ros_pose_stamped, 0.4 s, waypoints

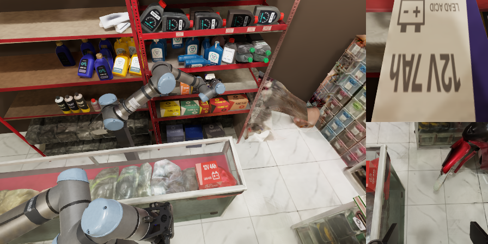R 367 -459 412, 46 -2 -89, -2 -100 1, 88. L 777 692 59, 0 89 -46, -100 0 0, 84. Camera 395 -570 1141, 7 61 -79, 99 -12 0
right_pose: {position: {x: 0.3675, y: -0.4593, z: 0.4122}, orientation: {x: 0.971, y: -0.009, z: 0.239, w: 0.008}}
right_gripper: {position: 0.0876}
left_pose: {position: {x: 0.7774, y: 0.6919, z: 0.0594}, orientation: {x: -0.605, y: 0.604, z: 0.369, w: 0.366}}
left_gripper: {position: 0.0841}

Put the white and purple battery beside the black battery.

left_pose: {position: {x: 0.7774, y: 0.7564, z: 0.0512}, orientation: {x: -0.608, y: 0.607, z: 0.363, w: 0.361}}
left_gripper: {position: 0.0434}
